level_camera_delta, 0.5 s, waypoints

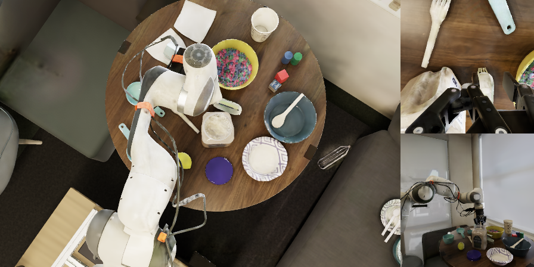R 19 1377 335, 7 100 -3, 41 0 91, 37. Camera 1481, 0 99 14, 100 0 0

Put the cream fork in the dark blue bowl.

R446523454503531505501
